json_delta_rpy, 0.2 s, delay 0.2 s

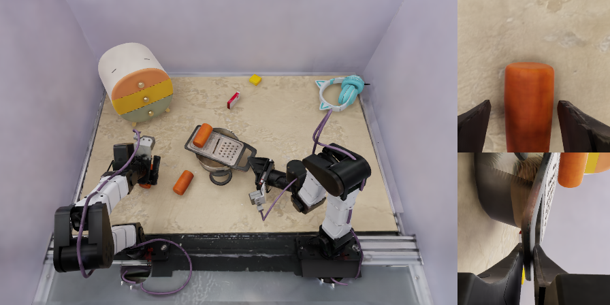R 285 -61 79, 40 89 -22, 9 20 98, 9. L 258 306 30, 59 -10 -80, -18 -98 -1, 64. Camera -161 18 974, 47 0 -88, 0 -100 0

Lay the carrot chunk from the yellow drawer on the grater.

{"right": {"grip": 0.00}, "left": {"grip": 0.00}}
